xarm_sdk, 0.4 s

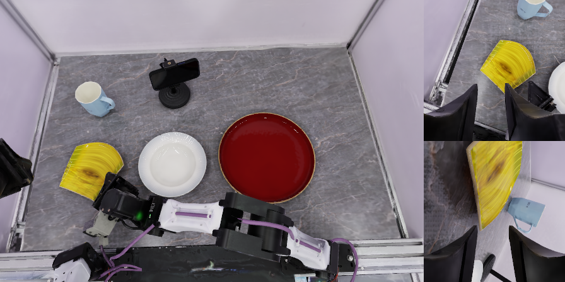R 228 262 68, 44 73 -52, 29 43 85, 40. L 202 381 305, 76 29 -59, 35 -94 -1, 33. Camera 11 -26 848, 39 0 -92, -3 -100 -1
right.set_servo_cartesian([227.9, 262.0, 68.0, 121.5, -1.2, 148.0])
right.set_gripper_position(397)
left.set_servo_cartesian([201.9, 381.4, 305.3, -179.4, -54.2, 20.1])
left.set_gripper_position(327)

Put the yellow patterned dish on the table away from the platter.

right.set_servo_cartesian([239.2, 194.9, 119.4, 124.8, 0.6, 146.8])
right.set_gripper_position(403)
left.set_gripper_position(322)
